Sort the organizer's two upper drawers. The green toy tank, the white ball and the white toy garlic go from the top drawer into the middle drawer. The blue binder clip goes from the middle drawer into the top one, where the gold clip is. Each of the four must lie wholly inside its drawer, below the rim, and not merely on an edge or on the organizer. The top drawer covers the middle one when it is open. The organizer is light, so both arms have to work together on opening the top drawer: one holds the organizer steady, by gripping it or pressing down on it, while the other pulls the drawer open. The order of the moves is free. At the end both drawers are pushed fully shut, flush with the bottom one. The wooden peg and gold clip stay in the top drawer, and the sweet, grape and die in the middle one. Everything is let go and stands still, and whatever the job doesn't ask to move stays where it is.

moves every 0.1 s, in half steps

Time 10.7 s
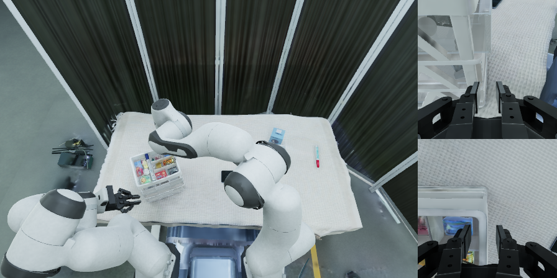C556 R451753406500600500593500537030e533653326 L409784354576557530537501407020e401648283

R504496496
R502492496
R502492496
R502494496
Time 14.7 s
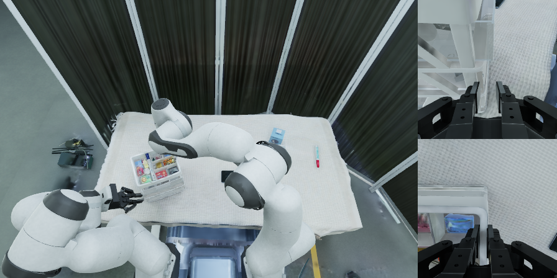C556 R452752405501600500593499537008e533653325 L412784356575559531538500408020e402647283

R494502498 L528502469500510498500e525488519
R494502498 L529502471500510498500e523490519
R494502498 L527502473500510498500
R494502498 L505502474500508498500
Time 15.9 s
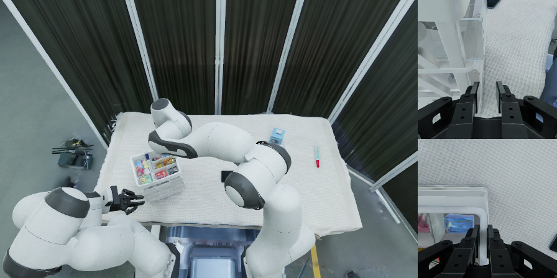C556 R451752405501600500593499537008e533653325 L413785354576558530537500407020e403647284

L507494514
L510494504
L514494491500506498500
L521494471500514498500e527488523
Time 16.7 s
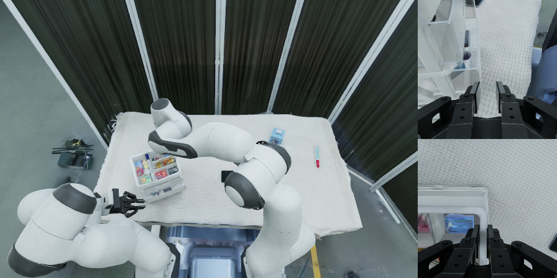C556 R451752405501600500593499537008e533653325 L416785347578559521525502403020e407645286

L541494404498552494500
L534494422498542494500
L531494430498536494500
L525494437498532496500
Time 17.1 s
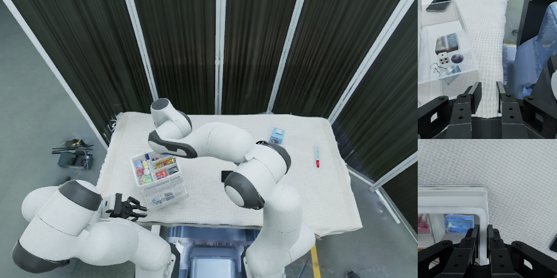C556 R451752405501600500593499537008e533653326 L420785337580559506507501400020e410644288

L521494441498530496500
L516492449500526496500
L510492457500522496500
L504490462502520496500
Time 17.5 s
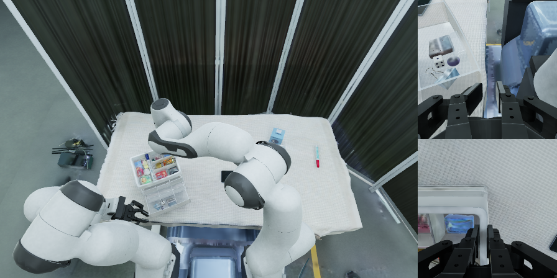C556 R451752405501600500593499537008e533653326 L423785331581559497497499400020e411644288

L502490466502518496500
L500490468502516496500e502500494
L501490470502516496500e502500492
L501492474502514496500
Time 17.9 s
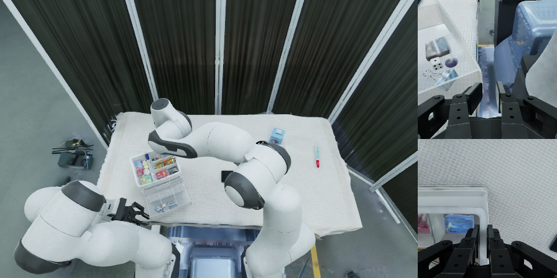C556 R451752405501600500593499537008e533653326 L424785328580559492491499400020e411643287

L499492478502510496500
L497492482500508496500
L495492484500508496500
L495492486500508496500
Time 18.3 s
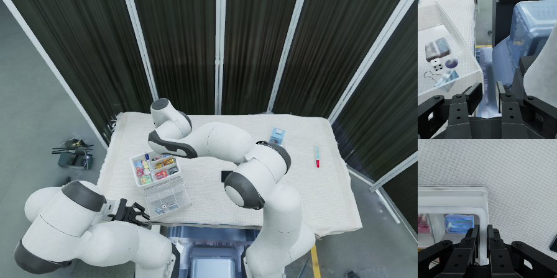C556 R451752405501600500593499537008e533653326 L424785328580559492490500401020e411643287

L493492486500506498500e498500492
L493492488e498500492
L492492492
L492494496
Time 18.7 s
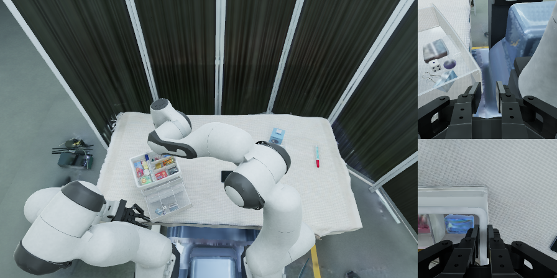C556 R451752405501600499593500538008e533653326 L424784326581558489487499401020e412643287

L494496502
L496498504
L496498506
L496498506
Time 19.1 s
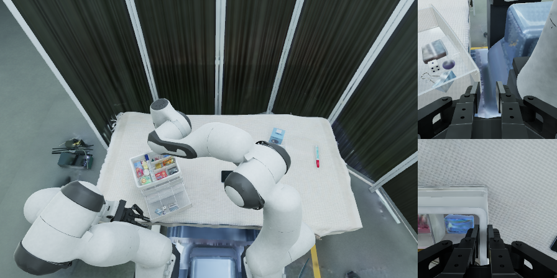C556 R451752405501600499593500538008e533653326 L424784325581558489487499401020e412643287

L496498506
L496498504
R504502502 L498498504
R504502502 L498500504
R504502504 L500500504
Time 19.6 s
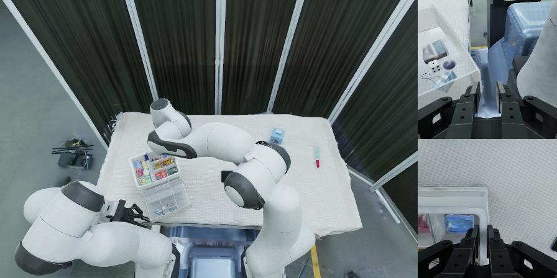C556 R450752404500600499593500537008e533653326 L423784326581558489487500401020e412643287

R504502504 L500500504
R504502504 L500500504
R504502504 L500500504
R504502504
R504502504
R504502504
R504502504
R504502504502502500522 L478496491500496500500
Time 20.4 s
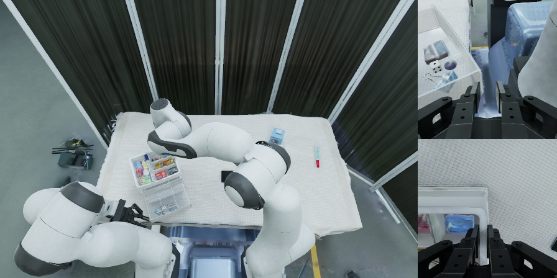C556 R450752404500600499593500537008e533653326 L423784326581558489487500401020e412643287

R504502504502502500522 L455492480500490500500
R504476504502502500522 L423470480500484500500
R508448504502498500513 L403448483500480498500
R510400506502486500500 L392432497500476498500
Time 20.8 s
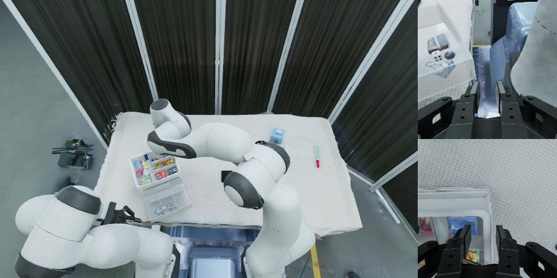C556 R449752405499600499594501535030e533653325 L413780323581558495494500400020e412644282

R514360503504474500500 L392422509500474498500
R515354485504458500536 L407428529500470500500
R514364467504446500536 L422438540498468500500
R514404449502440498536 L445452559498462500500
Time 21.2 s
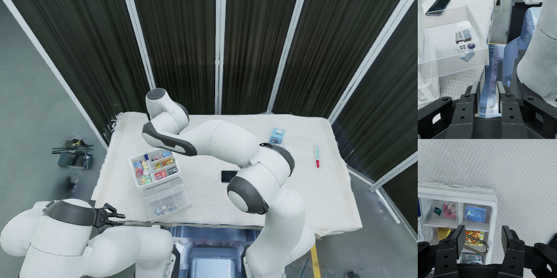C556 R447735403496600501587503549048e535651321 L398770326581559509510500401020e413645274

R513440437502438498524 L462462576500458498500
R513470429502436498512 L472470587500454496500
R516486421502436498500 L475476593500452498500
R520490417502436498500 L483486569500466500500
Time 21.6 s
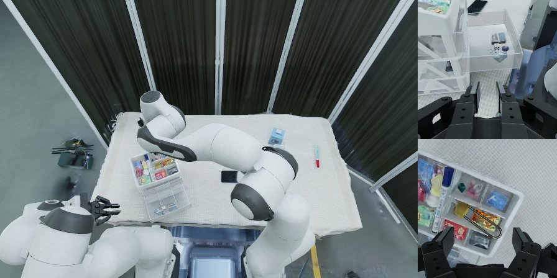C556 R443732393495600499569504572066e536648316 L392766337577558526532500405020e414646270

R522488415504438500500 L492494544500480500500
R526484415504438502500 L499498524500490500500
R528484417506438502500 L503502516500492500500
R530484416506438502500 L503504514500494500500
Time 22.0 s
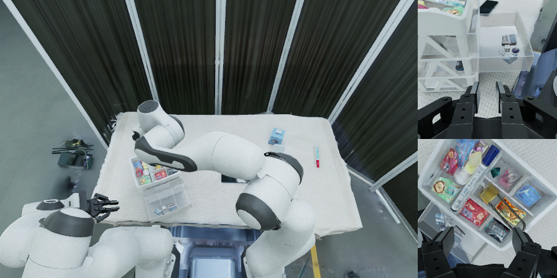C556 R441732380493600496546507588066e539645310 L391765340576558530536500407020e414646269

R530486416506438502500 L505504514
R530486414506436502500 L507504512
R530488414506436502500 L508506508
R528488415506436502500 L506506502
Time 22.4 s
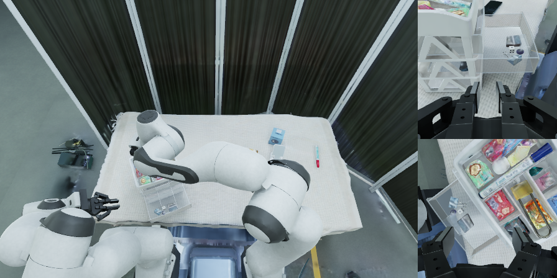C556 R441732367492599493520508598066e541643303 L392765342575558531538501408020e414646269

R526488415506436504500 L504506500
R522488421506436504500 L502504498
R520490425506438504500
R510490427506438502500
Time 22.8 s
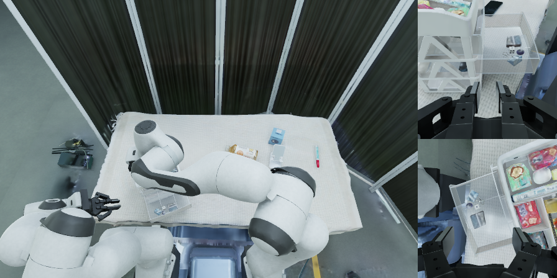C556 R440733355491599491491509599066e543642297 L392765342575557532538501408020e414646269

R498492426506438502500
R487504435504436502500
R479516441504436502500
R484542461502436502500
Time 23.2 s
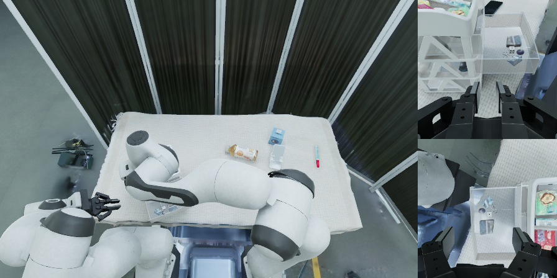C556 R436734344492599489464508593066e543642296 L392765342575557532538501408020e414646269

R489566477500436502500
R498586492500440500500
R504596502500444500500
R508586508502450500500
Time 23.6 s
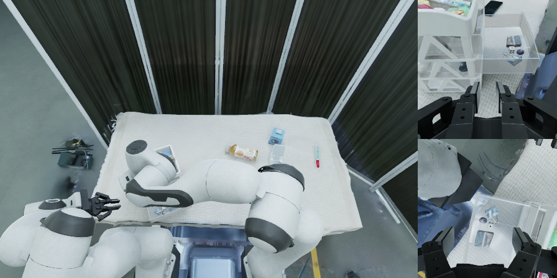C556 R433745341493599485445509583066e539643300 L392765342575557532538501408020e414646269

R510584509502452498500
R512580509504452498500
R510574509506452498500
R510554509506462500500
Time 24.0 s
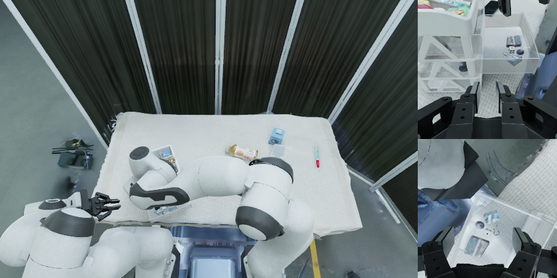C556 R433760340496598481430510570066e534646307 L392765342575557532538501408020e414646269

R511544511508464500500
R513536511508466500500
R513532513508468498500
R513528511508470498500
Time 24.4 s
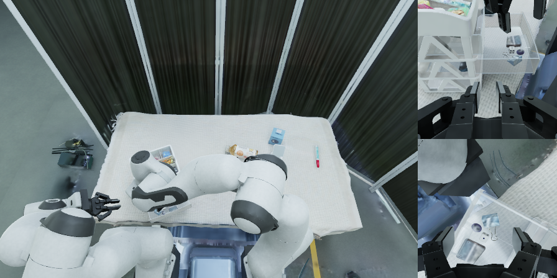C556 R433767340497598481423510563066e532648311 L392765342575557532538501408020e414646269

R511524511506474498500
R511518511506474500500
R511516513508476500500
R511514513508476500500
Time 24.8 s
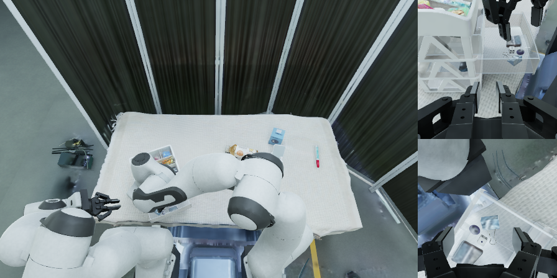C556 R433771340498598480420510559066e530649313 L392765342575557532538501408020e414646269

R513514513508476500500
R513512511506478500500
R513506513508480498500
R513500513508482498500
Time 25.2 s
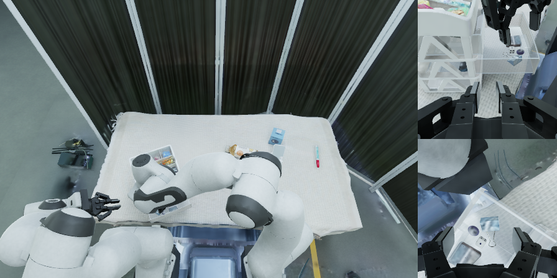C556 R433773340498598480418510557066e529650314 L392765342575557532538501408020e414646269

R511496513508482498500
R511494513508484500500
R509492514508484500500
R509492512506488500500
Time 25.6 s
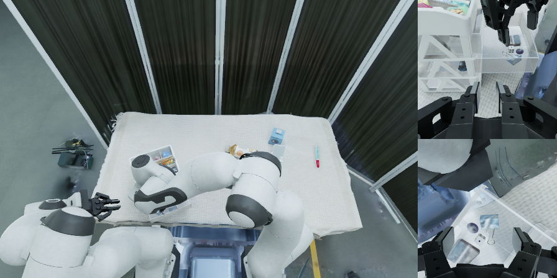C556 R434773341499598482416509553066e529650314 L392765341575558531538500408020e414646270

R506492508504492500500
R506492506
R506492506
R504492504
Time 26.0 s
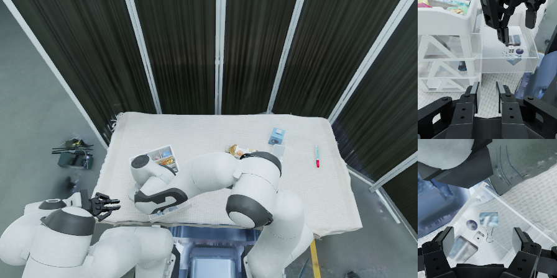C556 R434773341499599483414508551066e529650314 L392765341575558531538500408020e414646270

R506494502
R506496500
R506500498
R506502498
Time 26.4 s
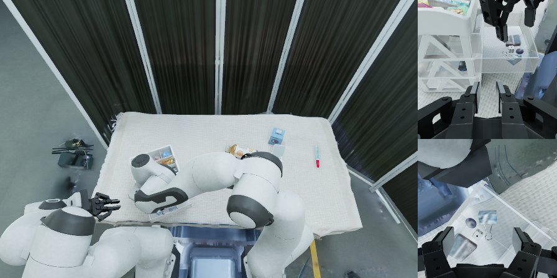C556 R434772342499599484414507551066e530649314 L392765342575558531538500408020e414646270

R506502496
R506502498
hold
hold
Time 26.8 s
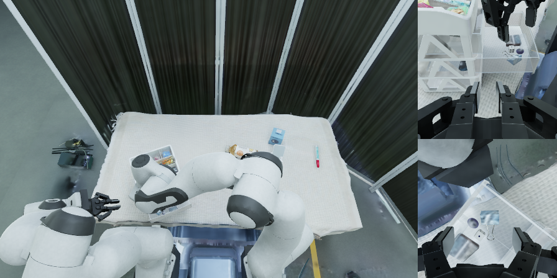C556 R435773342500599483414508551066e530649314 L392765342575558532538501408020e414646270

hold
hold
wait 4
R496508498495496514472
R492518498489492527472
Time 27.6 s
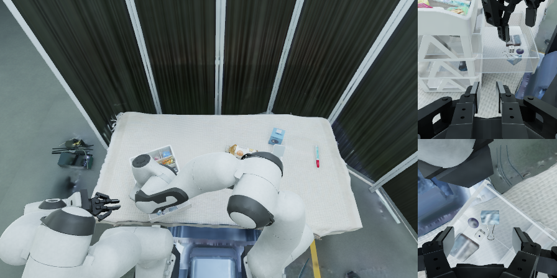C556 R435773342499599483414508550066e530649313 L392765342575558531538501408020e414646270

R490530496489492527473
R494540494493496518488
R489546489496500510500
R479548481496502508500
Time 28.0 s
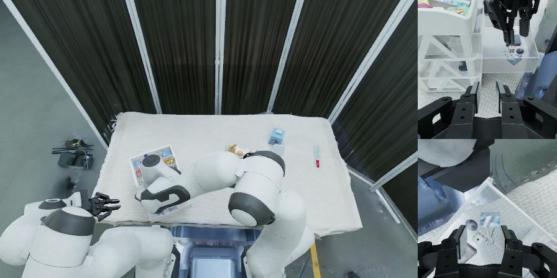C556 R436777342492598480412502547039e531649315 L392765342575558531538501408020e414646270

R473540481496502506500
R473540485496502506500
R473540487496502506500
R473538489
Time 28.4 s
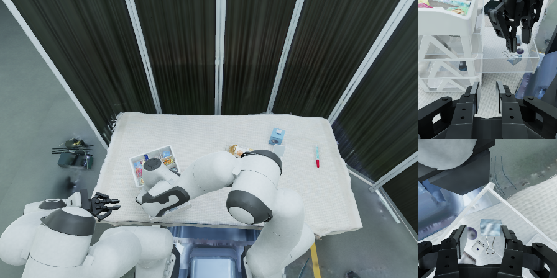C556 R435781340490597479412501547039e530651317 L392765342575558531538501408020e414646270

R476534491
R478532493
R478532495
R480528497
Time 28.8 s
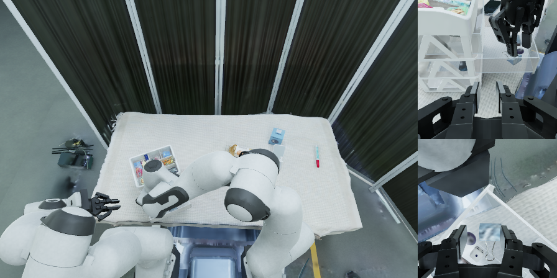C556 R435783339489597479412501547039e529652318 L392765342575558531538501408020e414646270

R480532497
R480534497
R482534497
R482530497
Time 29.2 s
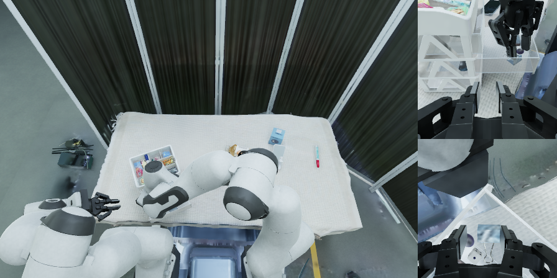C556 R434785339489597479412500547039e528652319 L392765342575558531538501408020e414646270

R484528495
R484524495
R484524495
R484524495
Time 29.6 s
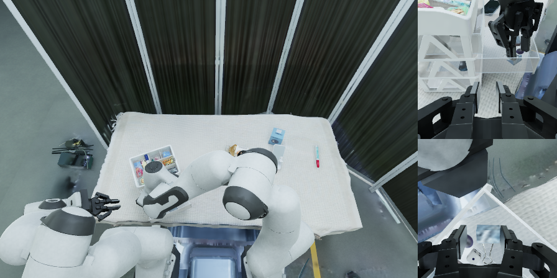C556 R434786339488597479412500547039e527653320 L392765342575558531538501408020e414646270

R486522495
R488516497
R490510502
R492504506
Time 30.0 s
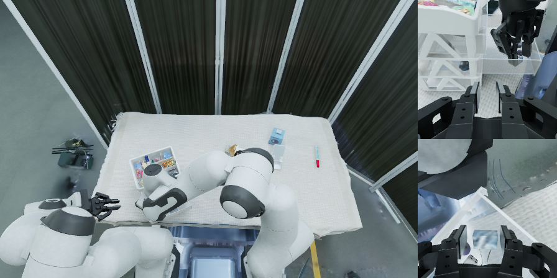C556 R432789338488597478412500547039e526654321 L392765342575558531538501408020e414646270

R494498508
R498494504
R502492498
R504494494
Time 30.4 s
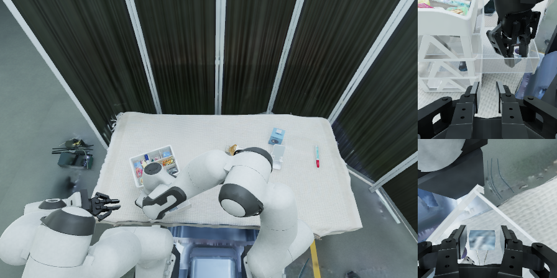C556 R432789339488597479412499548039e525655322 L392765342575558531538501408020e414646270

R504492496
R504492496
R504492496
R504494496
R504494496
R504494496
R506494498
R506494500
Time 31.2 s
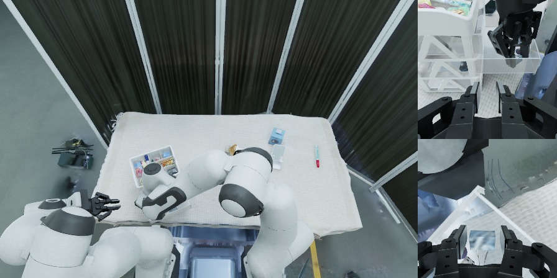C556 R431789338488597478412500547039e525655321 L392765342575558531538501408020e414646270

R506494502
R504496502
R504498502
R504500502
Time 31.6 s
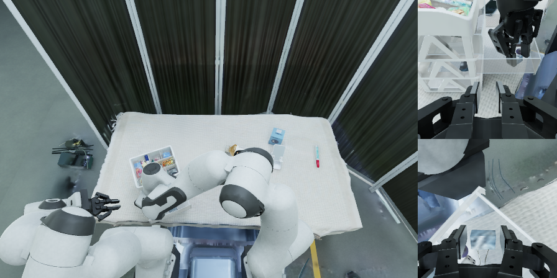C556 R432788338488597478412500547039e525654321 L392765342575558531538501408020e414646270

R504502504
R504504504
R502504504
hold
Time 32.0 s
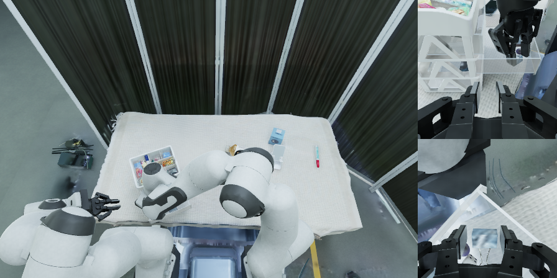C556 R432788338489597478412500548039e526654321 L392765342575558531538501408020e414646270

hold
hold
hold
R498500502500500500461
R498500502500500500461
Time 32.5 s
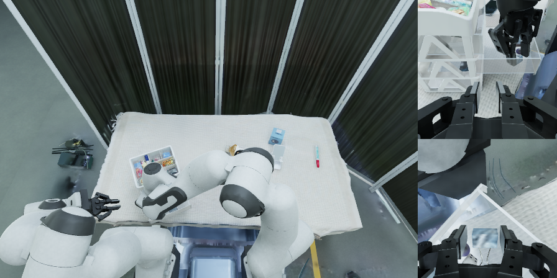C556 R432788338489597478412500548033e526654321 L392765342575558531538501408020e414646270

R498500502500500500462
R498502500500500500472
R498502500500500500472
R498502500500500500472
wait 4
R500480504
R502458506
R507418516
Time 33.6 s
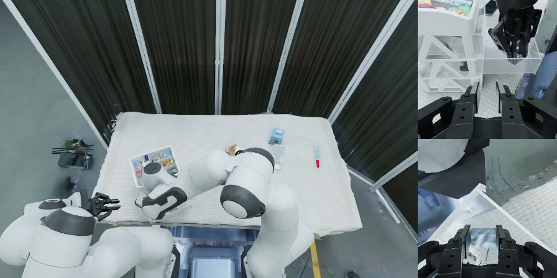C556 R432787338488597479412500548028e526654321 L392765342575558531538501408020e414646270

R513384523
R513356519498506500490
R511342511498510502490
R514348501498516502490
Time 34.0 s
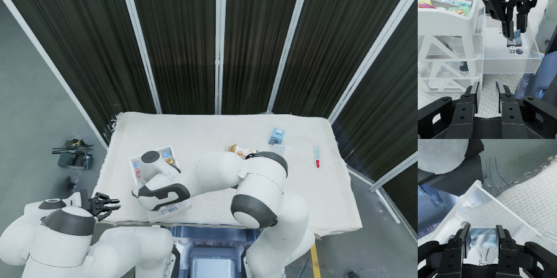C556 R433768343488597480414500552028e533648312 L392765342575558531538501408020e414646270

R518358495498518500490
R540388500496524500490
R560416507496530500490
R561448509496528500490
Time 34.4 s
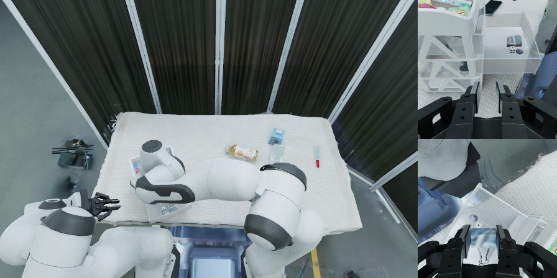C556 R436752344485597482420499559028e540643301 L392765342575558531538501408020e414646270

R577476514496528500490
R587492516496528498490
R597498519496530498490
R579498514496524500490
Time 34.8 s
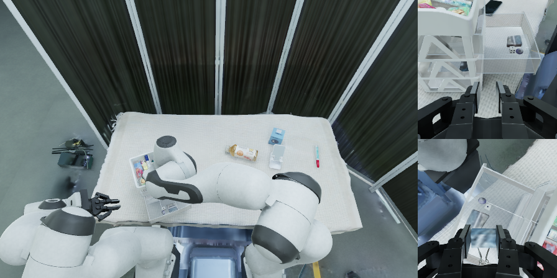C556 R449751350483597484430500571028e545641293 L392765342575558531538501408020e414646270

R579494516498526502490
R579492518498526502490
R585494524498528502490
R569494519500522502490
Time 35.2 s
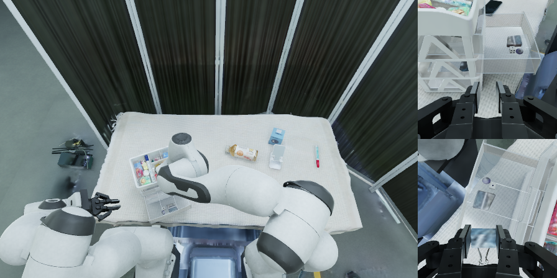C556 R459751354482597485438501578028e549641288 L392765342575558531538501408020e414646270

R567494525500524502490
R566494531500526504490
R568494541498530504490
R559496559498534504490
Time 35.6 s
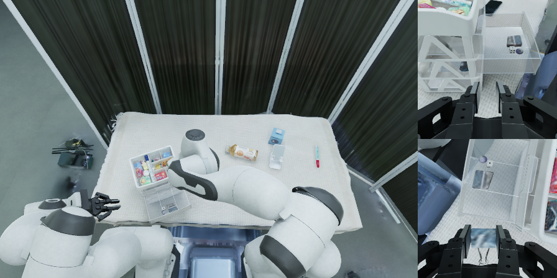C556 R471751361481597488449501586028e551641284 L392765342575558531538501408020e414646270

R548496572500534504490
R534496580500534504490
R520500585500534504490
R510504592498532502490
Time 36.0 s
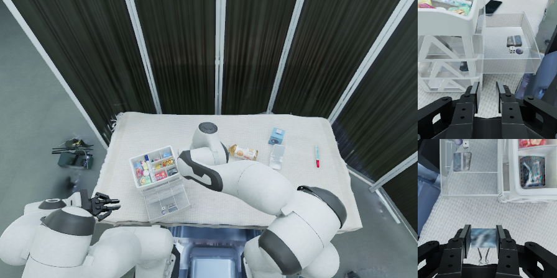C556 R478750373477597493465499594028e551641286 L392765342575558531538500408020e414646270

R503506598496530500490
R496506580496522500490
R494516584496524500490
R496526588496528500490
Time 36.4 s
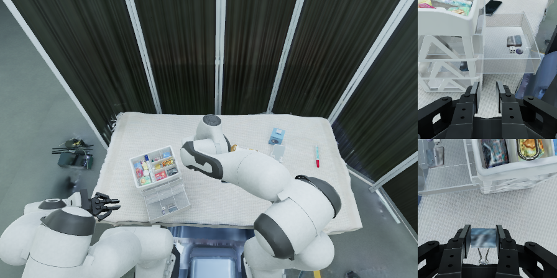C556 R480751383476597496476499597028e550641292 L392765342575558531538500408020e414646270

R496528584496528500490
R498546576496526500490
R495564570496526500490
R494584550498524500490
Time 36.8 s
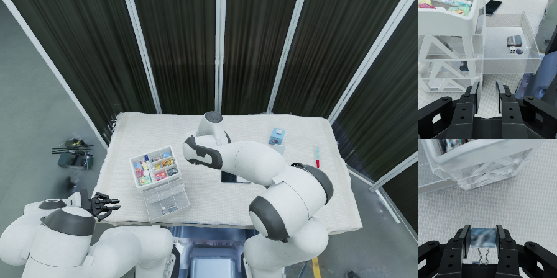C556 R481757394476597499492499600028e548642303 L392765342575558531538500408020e414646270

R492596536498520500490
R491584522498516500490
R493588512498516500490
R492590506498516500490
